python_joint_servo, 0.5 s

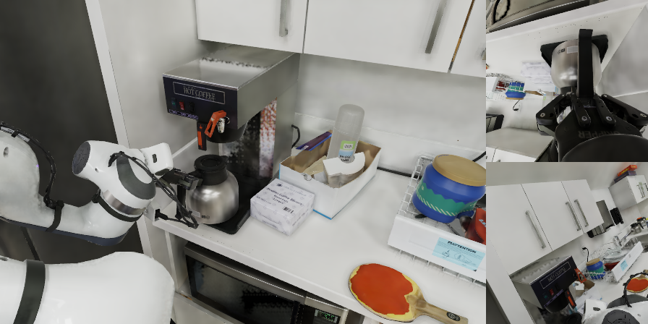R joints -55 -59 113 -139 10 186 67, 446 424 155, 80 2 -60, -4 100 -1, 26. Camera -6 -202 703, 61 58 -54, 69 -72 0
arm.servo_j([-0.963, -1.029, 1.972, -2.418, 0.178, 3.238, 1.169])
arm.gripper.move(0.026)

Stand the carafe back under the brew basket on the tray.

arm.servo_j([-0.982, -1.071, 1.989, -2.395, 0.203, 3.246, 1.191])
arm.gripper.move(0.000)
